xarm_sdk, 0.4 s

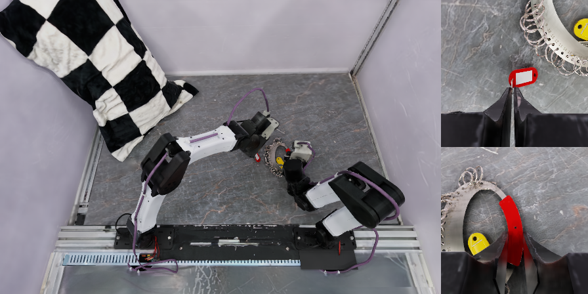R 290 -225 19, 92 -13 -38, -15 -99 -2, 18. L 310 -79 50, 36 -37 -86, -72 -69 0, 1. Camera -167 14 956, 48 3 -88, 1 -100 -3
right.set_servo_cartesian([289.7, -224.9, 18.7, -176.2, -67.7, -12.2])
right.set_gripper_position(173)
left.set_servo_cartesian([310.1, -78.8, 50.2, -179.9, -30.9, -46.1])
left.set_gripper_position(14)

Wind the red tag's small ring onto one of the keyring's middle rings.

right.set_servo_cartesian([283.8, -224.3, 7.3, -179.9, -64.9, -6.9])
right.set_gripper_position(0)
left.set_servo_cartesian([314.9, -83.9, 76.5, -180.3, -34.2, -46.8])
left.set_gripper_position(1)
